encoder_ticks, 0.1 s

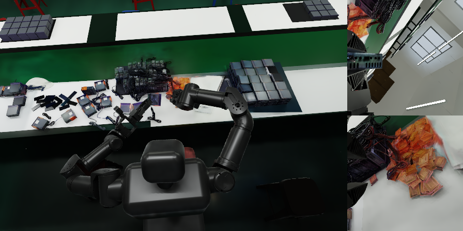R joints 67 -150 -67 -97 91 -46 16, 592 -69 147, 61 22 -77, -75 46 -46, 38. L joints -28 57 -52 -114 96 -13 -7, 530 87 204, 72 -69 13, -57 -47 68, 28. Camera -140 -38 1232, 48 -2 -88, -8 -100 -2
2810,340,1289,941,3086,1527,2225,38,1728,2692,1456,751,3136,1902,1973,28

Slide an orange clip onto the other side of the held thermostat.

2827,332,1285,977,3055,1522,2234,38,1715,2699,1448,794,3078,1909,1896,0
